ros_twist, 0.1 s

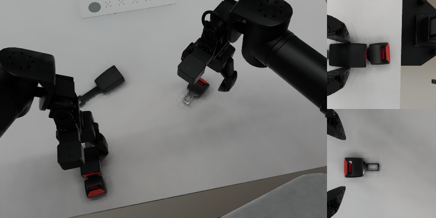R 522 -132 50, -6 7 -100, 75 66 0, 92. L 372 204 18, -34 1 -94, -1 100 1, 49. Camera 157 50 895, 34 -6 -94, -19 -98 0

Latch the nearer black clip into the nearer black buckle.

right_twist: {linear: {x: 0.005, y: 0.003, z: -0.002}, angular: {x: 0.00, y: 0.00, z: 0.00}}
right_gripper: {position: 0.092}
left_twist: {linear: {x: -0.003, y: -0.005, z: 0.001}, angular: {x: -0.02, y: -0.06, z: 0.01}}
left_gripper: {position: 0.066}
